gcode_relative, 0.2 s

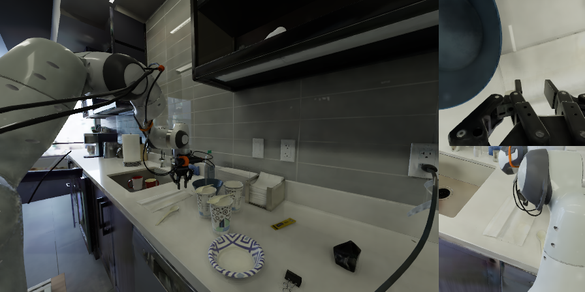R 584 295 54, 1 2 -100, -98 20 0, 36. Camera 101 -433 364, 73 67 -10, 68 -73 0

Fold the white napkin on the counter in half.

G91 G1 X16.9 Y13.3 Z-1.8 A0.2 B-0.1 C4.5 S36.2
